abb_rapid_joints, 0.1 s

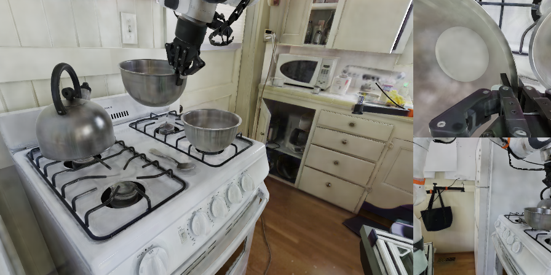R joints -19 16 7 -91 -4 126 -88, 709 -167 217, 33 -8 -94, -91 23 -34, 8. Camera 400 379 330, 33 -84 -42, -92 -38 4
MoveAbsJ [-19.5,15.5,7.3,-90.7,-3.6,125.6,-87.9], vmax, fine, tool0;
g_MoveTo 8.1;

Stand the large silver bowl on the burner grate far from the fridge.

MoveAbsJ [-20.1,21.1,6.0,-84.3,-3.9,124.9,-85.6], vmax, fine, tool0;
g_MoveTo 0.0;
